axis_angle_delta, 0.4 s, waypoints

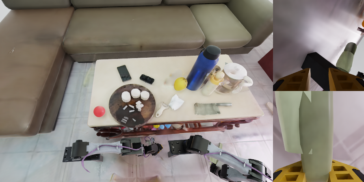R -125 -617 96, 18 -27 -95, -61 -79 11, 16. L 47 -218 72, 12 -78 -61, 43 -51 74, 19. Camera -107 -3 1290, 53 -3 -85, -6 -100 0

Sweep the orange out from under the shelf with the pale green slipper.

right position: 2.5 0.3 0.4; rotation: -0.08 -0.79 0.60 6.4; gripper: 0.1
left position: 0.0 0.0 0.0; gripper: 1.8
